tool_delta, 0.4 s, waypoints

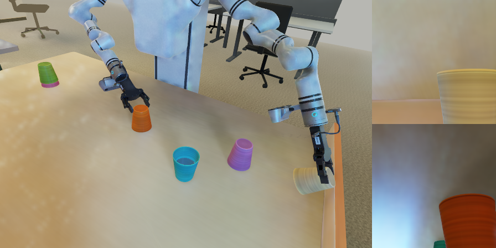R -142 427 698, 57 45 -69, 77 0 64, 63. L 414 423 405, 27 78 -57, 70 24 67, 63. Camera 513, 4 58 81, 100 -8 0

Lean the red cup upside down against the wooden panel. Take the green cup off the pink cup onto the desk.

R492472405511495503501 L496487429509500506501
